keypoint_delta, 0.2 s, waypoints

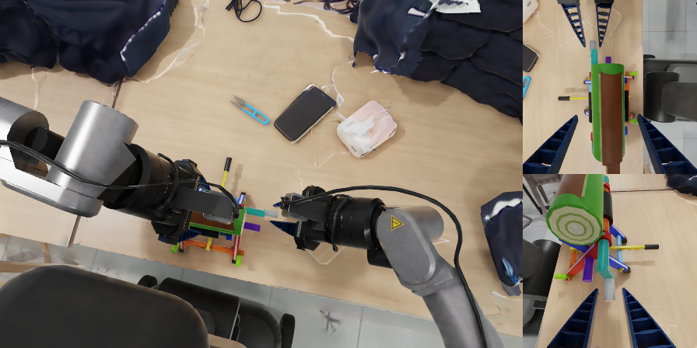R 34 778 90, -73 67 15, 20 0 98, 30. L -111 671 86, 34 94 -7, -20 0 -98, 76. Camera 911, 0 98 22, 100 0 0

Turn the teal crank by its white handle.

R496503501501500503499500494 L500500500499500496501500505
